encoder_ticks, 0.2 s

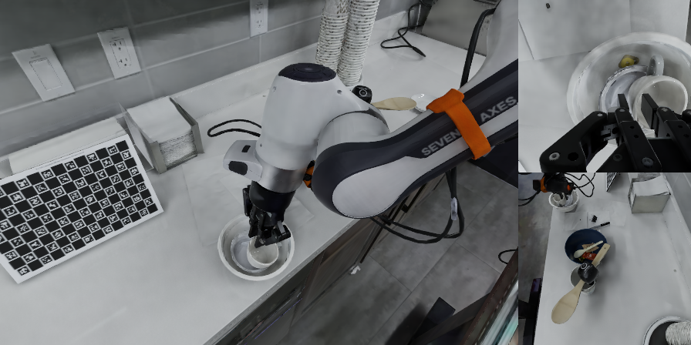R joints 20 23 21 -114 0 144 -42, 481 435 66, 2 21 -98, -99 15 1, 23. Camera 256 618 570, 53 -43 -73, -63 -78 1
2271,2309,2290,750,2047,3691,1575,23

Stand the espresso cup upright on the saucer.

2271,2309,2290,750,2047,3691,1575,0
